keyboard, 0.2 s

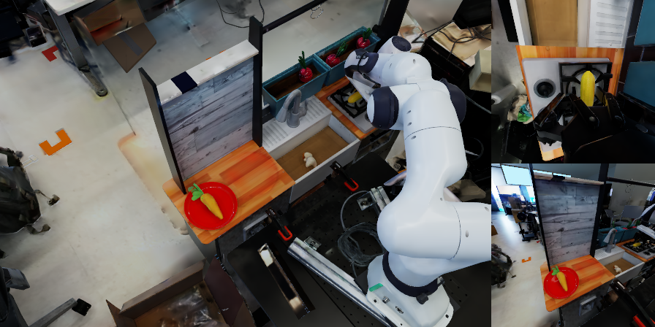R 436 1258 1074, -16 97 20, -57 -26 78, 52. Camera 1414, 0 85 52, 100 0 0

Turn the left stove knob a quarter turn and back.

-
